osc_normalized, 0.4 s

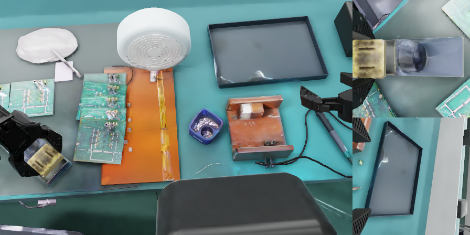R 484 -340 143, 78 22 -58, 28 -96 0, 108. L 351 351 75, -7 -9 -99, 74 -68 1, 68. Camera 30 53 911, 44 -3 -90, -8 -100 0

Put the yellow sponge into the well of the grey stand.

[0.000, 0.000, 0.000, 0.000, 0.000, 0.000, -1.00, 0.001, 0.006, -0.129, -0.008, 0.001, 0.008, 0.01]
